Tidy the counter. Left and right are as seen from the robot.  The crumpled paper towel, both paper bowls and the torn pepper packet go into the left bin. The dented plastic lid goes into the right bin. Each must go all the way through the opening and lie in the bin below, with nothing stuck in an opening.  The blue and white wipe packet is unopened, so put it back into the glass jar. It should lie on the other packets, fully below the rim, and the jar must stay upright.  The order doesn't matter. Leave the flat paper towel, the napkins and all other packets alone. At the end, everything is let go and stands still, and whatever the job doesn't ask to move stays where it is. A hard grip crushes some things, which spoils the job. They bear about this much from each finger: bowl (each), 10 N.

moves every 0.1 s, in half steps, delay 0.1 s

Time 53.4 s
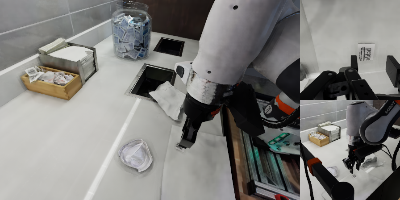C542 R533593309499600500460499408041e621452330

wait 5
R501518503
R498536504500498500500
R498552504
R496564500
R495558497
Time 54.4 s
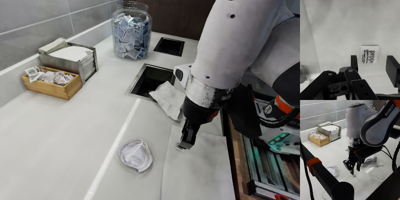C542 R533596309500600501461501408041e618452331

R496546495
R496532495
R494522494
R493516496
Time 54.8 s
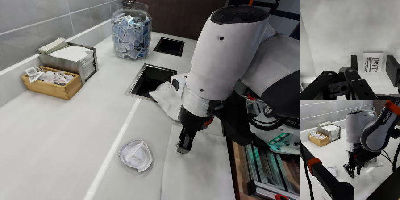C542 R534601310501600501461501408041e612453332

R493516496
R493514496
R495512497
R495510497
